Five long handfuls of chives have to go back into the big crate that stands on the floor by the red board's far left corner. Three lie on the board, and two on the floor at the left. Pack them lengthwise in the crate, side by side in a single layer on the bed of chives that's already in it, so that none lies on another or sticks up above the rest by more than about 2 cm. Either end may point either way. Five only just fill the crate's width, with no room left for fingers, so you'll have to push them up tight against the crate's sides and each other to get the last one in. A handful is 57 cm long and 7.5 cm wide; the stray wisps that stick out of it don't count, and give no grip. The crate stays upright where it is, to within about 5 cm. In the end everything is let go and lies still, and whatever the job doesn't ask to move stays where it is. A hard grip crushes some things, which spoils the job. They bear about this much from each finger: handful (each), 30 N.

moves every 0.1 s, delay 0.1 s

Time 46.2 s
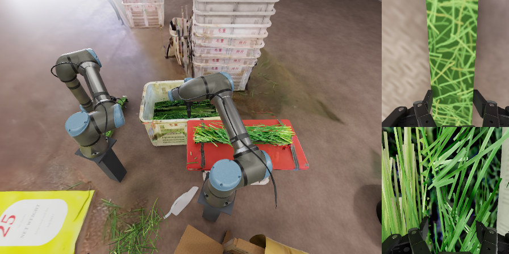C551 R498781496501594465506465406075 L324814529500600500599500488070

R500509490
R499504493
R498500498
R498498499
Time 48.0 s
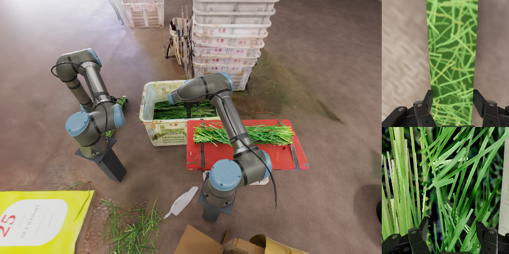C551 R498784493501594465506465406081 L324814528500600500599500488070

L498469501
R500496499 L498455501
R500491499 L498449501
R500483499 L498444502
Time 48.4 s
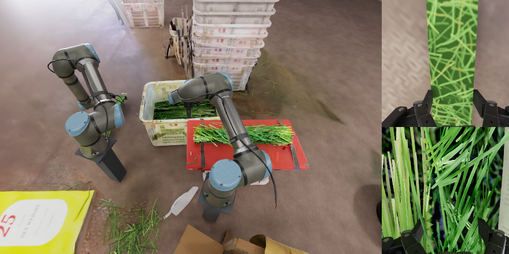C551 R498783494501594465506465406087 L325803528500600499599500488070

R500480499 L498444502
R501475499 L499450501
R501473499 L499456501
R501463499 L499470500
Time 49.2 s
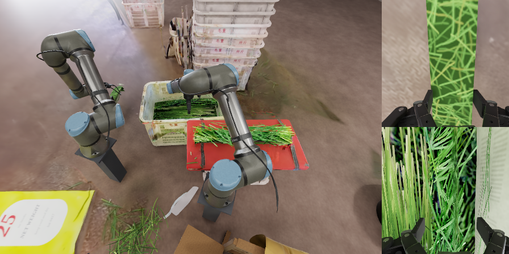C551 R498758495501595468506468405087 L324777528500600500599500488070

R500433508511501500500 L499498501
R500431509512501500500 L499498501
R499431509512500500500 L498498501
R500433508511500501500
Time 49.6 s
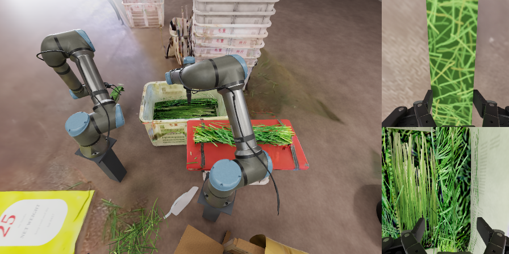C551 R498733498500598482505482402087 L324777528500600500599500488070

R500436507511500501500
R500447506509501500500
R500456505508501500500
R500473503505500500500
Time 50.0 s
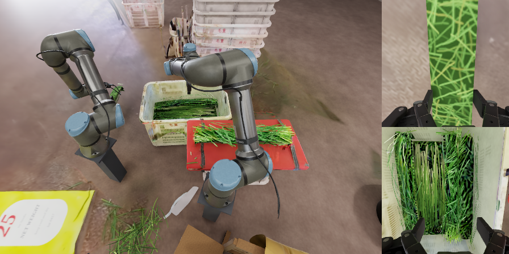C551 R498711501500600495504495400087 L324777528500600500599500488070

R500481501504500500500
R500494500
R500498499
R500502499
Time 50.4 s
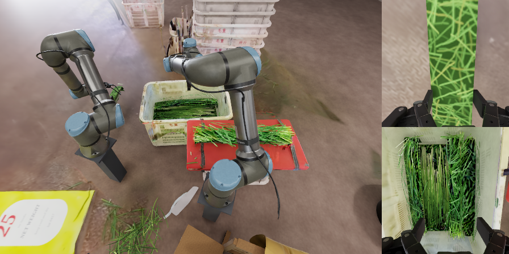C551 R498704502499600500504500400087 L324777529500600500599500488070

R500502499
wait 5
R503501496 L502495500500501500500
R507501492 L503490500
R517500480 L506475500500503499500
R525498472 L509465499499505499500
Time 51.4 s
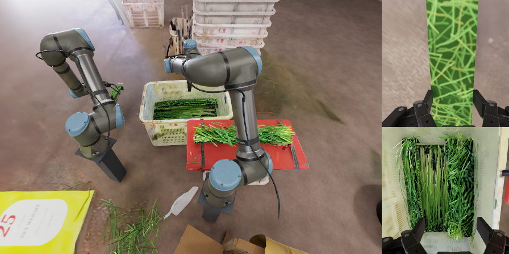C551 R499705500500600499504499400087 L324774529500600500599500487070

R537498457 L514446499500508500500
R543498450 L517437499500509500500
R550498442 L524427499500510500500
R552498440 L529426499499512500500
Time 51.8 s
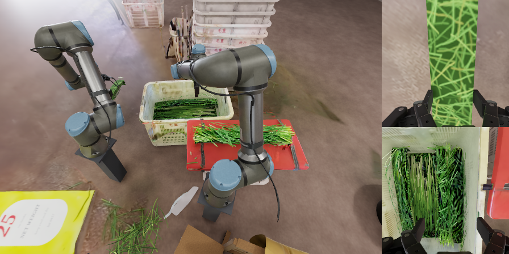C551 R512705484500600499504499400087 L329755529500600500598500478070

R554498438500501501500 L540429499500514500500
R553498438 L545433499500515500500
R553499439 L557443499500516499500
R553499438 L564449498500516499500
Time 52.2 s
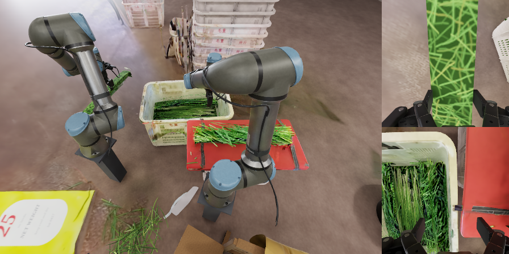C551 R532705461499600499503499400087 L343729528500600499592500462070

R553499438 L572461499500517500500
R553499438501501500500 L575468498500517500500
R553499438 L579480498500518500500
R553499438 L580485499500517500500
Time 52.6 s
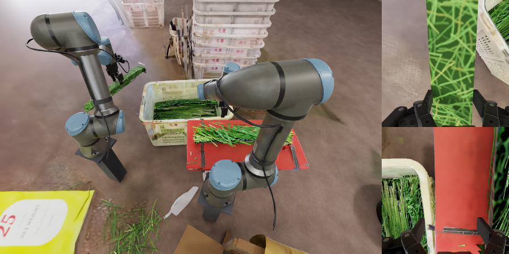C551 R551705438499600499503499400087 L368715528500600499582500443070

R551499440 L583494499500517500500
R549499442 L583497499500517500500
R541499452 L582502498500517500500
R534500459 L582502498500516500500
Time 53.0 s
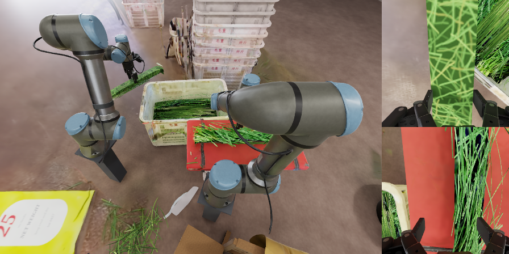C551 R569705416499600500502500400087 L398712527500600500568500427070

R522500474 L583502498499516500500
R515500482 L582502498499516500500
R506499493 L582502498499516500500
R503500496 L582503498500516500500
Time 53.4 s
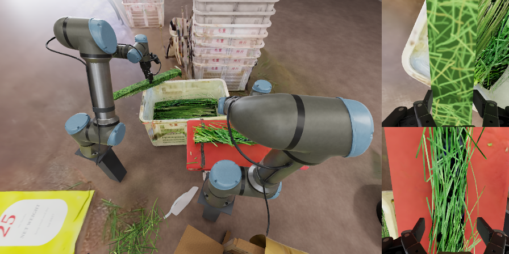C551 R577705407499600500502500400087 L428711526500600499552500414070

L583502498500516500500
L583503498500517500500
L582502498499517500500
L582503498499517500500
